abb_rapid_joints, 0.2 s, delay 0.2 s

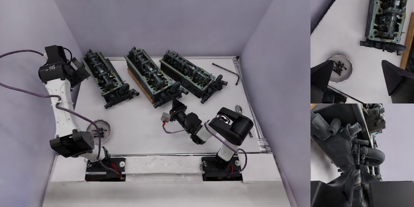R joints 48 100 18 80 14 -73, 317 -66 129, 83 55 -4, 20 -23 95, 10. L joints 17 85 106 -73 -5 -25, 318 404 311, 55 26 -80, 63 -75 19, 86. Camera -169 40 963, 49 0 -87, -1 -100 -1
T_ROB_R: MoveAbsJ [47.7,99.9,18.1,80.0,14.2,-72.9], vmax, fine, tool0;
T_ROB_R: g_MoveTo 9.5;
T_ROB_L: MoveAbsJ [17.1,85.4,105.7,-72.9,-4.5,-24.6], vmax, fine, tool0;
T_ROB_L: g_MoveTo 86.3;

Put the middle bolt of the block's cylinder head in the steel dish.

T_ROB_R: MoveAbsJ [49.6,87.5,10.8,74.6,16.0,-55.4], vmax, fine, tool0;
T_ROB_R: g_MoveTo 0.0;
